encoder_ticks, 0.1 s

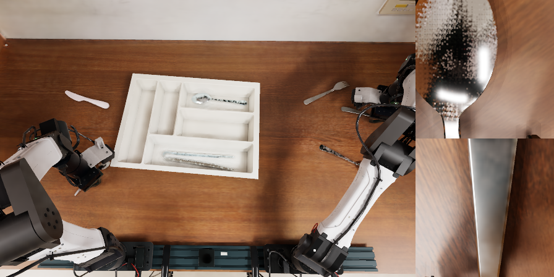R joints -33 152 139 -71 3 -107, 444 -545 21, 5 -10 -99, 96 -27 8, 54. L joints 26 93 45 -41 0 67, 215 356 13, -1 0 -100, -64 -77 1, 50. Camera 15 2 801, 39 1 -92, 1 -100 0
1677,3778,3634,1245,2082,829,54,2345,3104,2555,1581,2043,2807,50

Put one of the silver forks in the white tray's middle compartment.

1677,3778,3634,1245,2082,829,55,2346,3111,2550,1593,2044,2808,8
